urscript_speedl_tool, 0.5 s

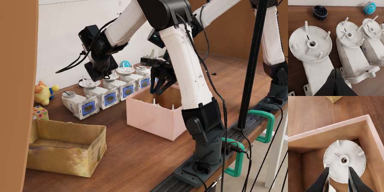R 36 368 893, -44 73 -52, -65 14 75, 24. L -158 357 1033, -12 61 78, 85 -34 39, 0. Camera 480, 0 40 92, 100 1 0

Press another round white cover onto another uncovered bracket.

speedl(in_tool([-0.037, -0.002, 0.034, 0.01, 0.00, -0.03]), a=5) # right
rq_move(189) # right
speedl(in_tool([0.000, 0.001, 0.000, -0.01, 0.00, -0.01]), a=5) # left
rq_move(255) # left
